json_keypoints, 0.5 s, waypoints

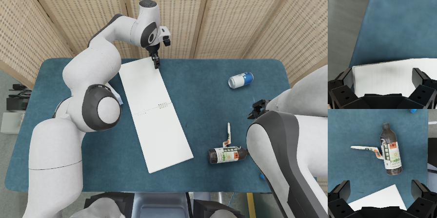R 331 -249 306, 1 0 -100, -100 0 -1, 85. L 761 120 39, -8 -4 -100, -90 -42 9, 82. Camera 170 19 846, 37 3 -93, 9 -100 1
{"right": {"points": [329.9, -249.1, 426.5, 383.7, -249.1, 307.1, 278.8, -249.2, 305.9]}, "left": {"points": [770.6, 124.2, 158.6, 715.2, 98.4, 43.4, 807.5, 141.5, 34.7]}}

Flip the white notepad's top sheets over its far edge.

{"left": {"points": [776.3, 125.6, 153.1, 723.2, 102.0, 36.3, 816.1, 144.3, 30.3]}}
